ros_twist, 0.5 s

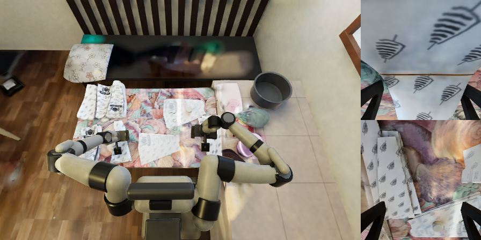R 307 -187 185, -1 1 -100, 5 100 1, 89. L 380 323 2, 36 5 -93, -11 99 0, 89. Camera -33 -41 1143, 42 -2 -91, -2 -100 2

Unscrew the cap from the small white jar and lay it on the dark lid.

right_twist: {linear: {x: 0.144, y: 0.030, z: -0.053}, angular: {x: 0.00, y: 0.03, z: -0.86}}
right_gripper: {position: 0.079}
left_twist: {linear: {x: -0.009, y: -0.010, z: 0.131}, angular: {x: -0.03, y: 0.03, z: 0.07}}
left_gripper: {position: 0.090}
